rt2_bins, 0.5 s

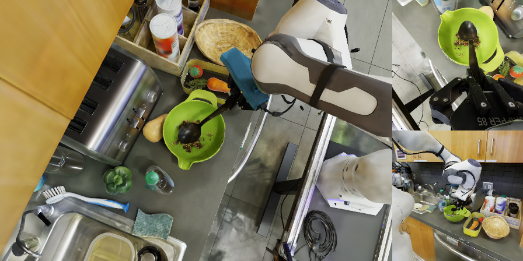R 407 -56 164, 26 35 -90, 76 -65 -3, 18. Camera 416 204 871, 8 -21 -97, -93 -36 0

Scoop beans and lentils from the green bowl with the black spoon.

0 127 127 103 129 126 128 255
